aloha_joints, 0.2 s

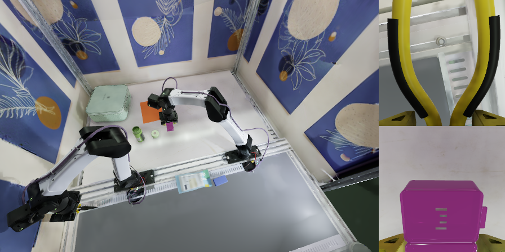R joints 55 132 116 -70 5 57, 282 69 50, 10 1 -100, -4 -100 -1, 41. L joints 115 76 51 -55 7 35, -84 535 84, 3 21 -98, 98 -19 -1, 35. Camera -272 89 813, 55 -14 -83, -25 -97 1
[2.001, 1.320, 0.884, -0.964, 0.116, 0.619, 0.38, 0.958, 2.311, 2.031, -1.218, 0.079, 1.002, 0.44]

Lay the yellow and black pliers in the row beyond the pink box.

[2.001, 1.320, 0.884, -0.964, 0.116, 0.619, 0.00, 0.959, 2.315, 2.035, -1.237, 0.085, 1.003, 0.00]
